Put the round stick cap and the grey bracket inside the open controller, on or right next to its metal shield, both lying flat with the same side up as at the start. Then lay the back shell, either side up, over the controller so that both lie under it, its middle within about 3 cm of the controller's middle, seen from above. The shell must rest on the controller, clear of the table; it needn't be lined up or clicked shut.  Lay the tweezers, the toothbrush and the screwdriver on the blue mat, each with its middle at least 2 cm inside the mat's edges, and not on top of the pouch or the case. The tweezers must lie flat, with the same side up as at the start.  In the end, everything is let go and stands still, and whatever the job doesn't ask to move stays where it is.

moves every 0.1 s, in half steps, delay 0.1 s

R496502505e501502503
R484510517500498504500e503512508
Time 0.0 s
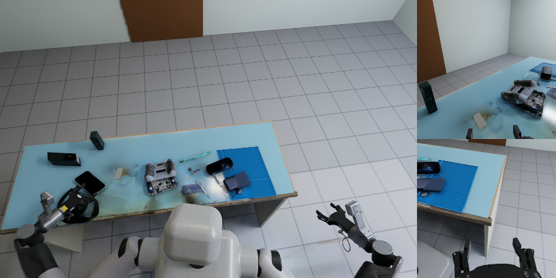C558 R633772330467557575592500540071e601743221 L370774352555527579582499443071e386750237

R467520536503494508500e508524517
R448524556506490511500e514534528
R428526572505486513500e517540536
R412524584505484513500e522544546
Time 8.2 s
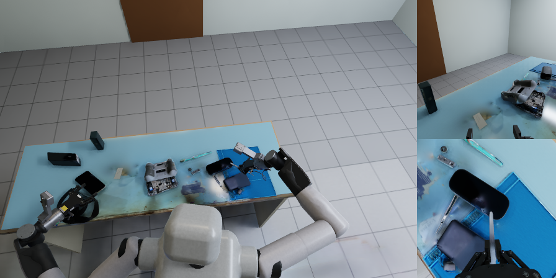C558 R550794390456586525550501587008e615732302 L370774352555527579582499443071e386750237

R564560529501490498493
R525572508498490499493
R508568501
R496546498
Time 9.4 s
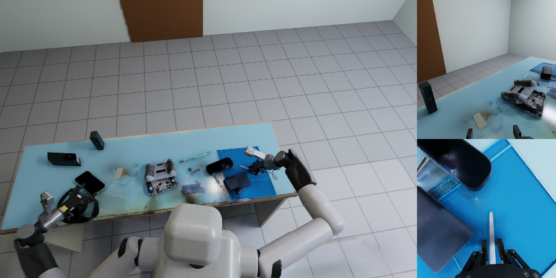C558 R562811394456587522544500590017e613734305 L370774352555527579582499443071e386750237

R495496502
R495496502
R497496501
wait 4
R500478500
R500458500
R486436498501510498500
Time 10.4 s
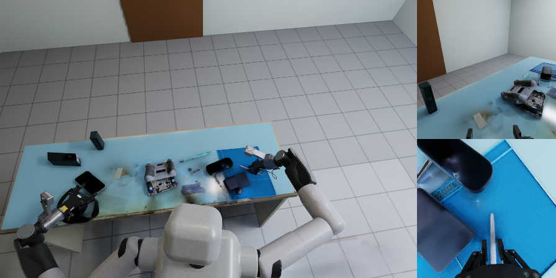C558 R561808394455587521544501590017e614734305 L370774352555527579582499443071e386750237

R472426495501520498500
R432444482501524498508
R405472473500530496508
R386496460496530494509
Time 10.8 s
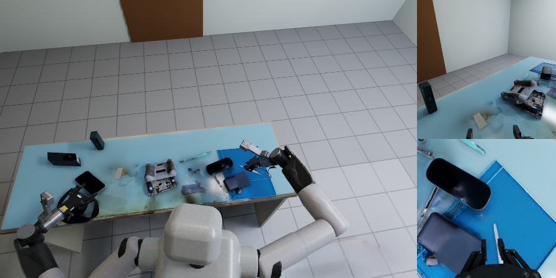C558 R553797393461588528559500581021e614732303 L370774352555527579582499443071e386750237

R381506458495528496505
R381518458494526498500
R379526457494530498500e453550558
R384536457495528496500e449528563
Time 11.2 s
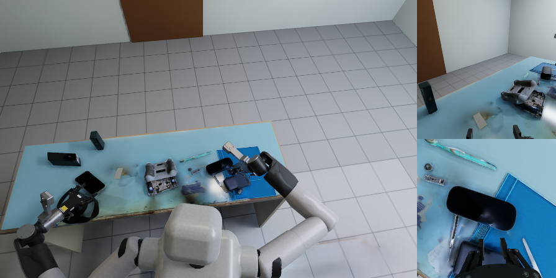C558 R533797387469589534574500567027e610739309 L370774352555527579582499443071e386750237

R391540456493528495500e445512568
R415540459494518493500e452504556
R443530471496508494500e466500540
R474512489
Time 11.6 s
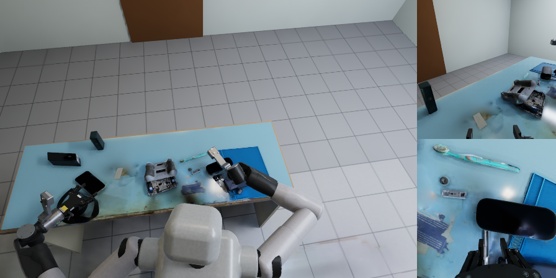C558 R516803381476590535583500556027e603742319 L370774352555527579582499443071e386750237

R496504498
hold
hold
R508516497
R514530493
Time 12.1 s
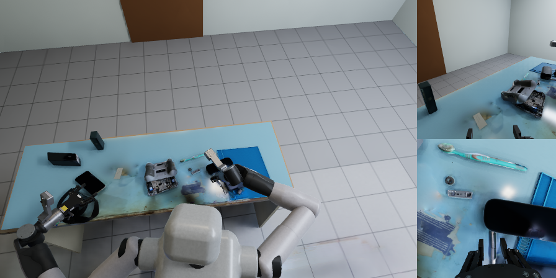C558 R514804381476591535583500556027e601743320 L370774352555527579582499443071e386750237

R513540490
R508538492
R504526495
R505516498e502488501
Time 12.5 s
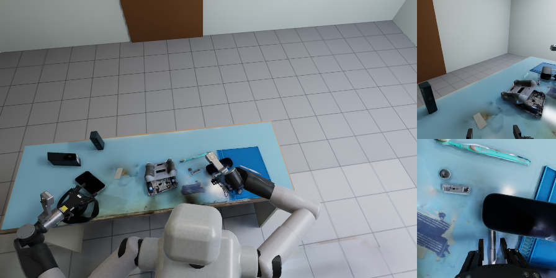C558 R516810379476590536583499556027e602745319 L370774352555527579582499443071e386750237

R504512500e504484502
R507506505
R507506505500500500494
R505506504500500500494
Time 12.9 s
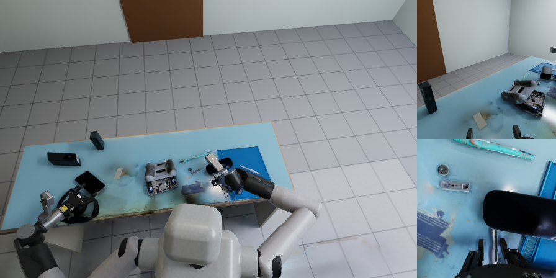C558 R516812379476591535583500556027e602743319 L370774352555527579582499443071e386750237

R506508502500500500488
R504508500500500500491
R505508498498502499481
R504506500498502499485e499492502
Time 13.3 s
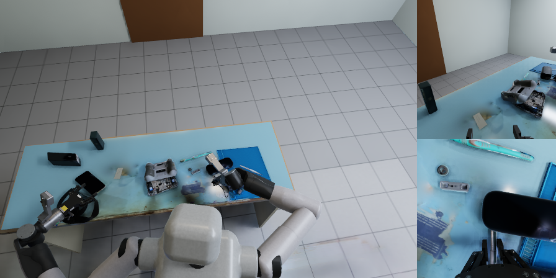C558 R516812379476590535582500557013e602743319 L370774352555527579582499443071e386750237

R502504501500500500491
R504504500500500500491
R504504500498502499491
R503504499
